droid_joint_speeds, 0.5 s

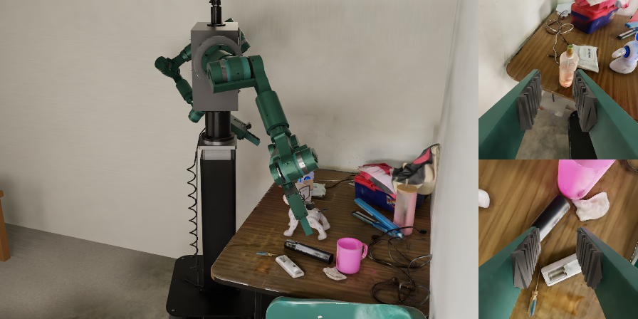R joints -84 42 30 -129 4 87 80, 292 -393 130, 41 -5 -91, 4 -100 7, 35. L joints 144 96 -53 -99 108 47 -102, 146 304 214, 82 0 -57, 0 -100 0, 30. Torso joints 30. Base. Camera 53 -1922 936, 1 94 -34, 100 -1 0

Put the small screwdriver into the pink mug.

[-0.57, 0.83, -0.89, 0.78, -1.79, 0.40, 1.13, 0.59, 0.00, 0.00, 0.00, 0.00, 0.00, 0.00, 0.00, 0.63, 0.000, 0.000, 0.000, 0.001]
